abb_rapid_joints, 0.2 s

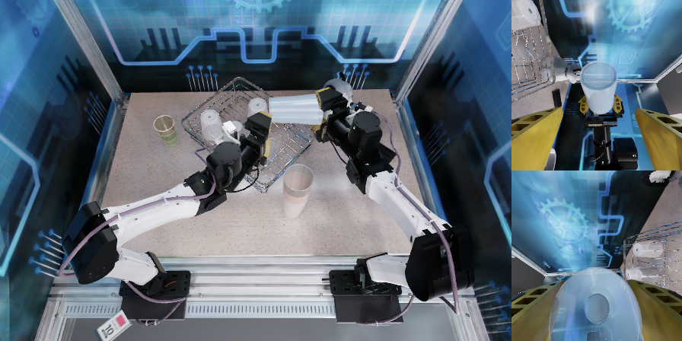R joints 15 72 50 19 -12 90, 404 -158 327, 88 46 -6, -6 -2 -100, 80. L joints -53 81 54 24 -19 -91, 321 -25 327, 83 -55 -4, 3 -2 100, 92. Camera -173 3 961, 51 1 -86, 0 -100 -1
T_ROB_R: MoveAbsJ [15.0,72.3,49.9,19.0,-12.3,89.8], vmax, fine, tool0;
T_ROB_R: g_MoveTo 80.3;
T_ROB_L: MoveAbsJ [-52.5,80.6,54.4,24.4,-18.9,-90.9], vmax, fine, tool0;
T_ROB_L: g_MoveTo 92.0;

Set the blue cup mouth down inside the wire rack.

T_ROB_R: MoveAbsJ [14.5,72.4,50.1,22.5,-14.4,89.8], vmax, fine, tool0;
T_ROB_R: g_MoveTo 69.2;
T_ROB_L: MoveAbsJ [-52.1,80.6,56.1,24.8,-20.5,-90.7], vmax, fine, tool0;
T_ROB_L: g_MoveTo 92.8;
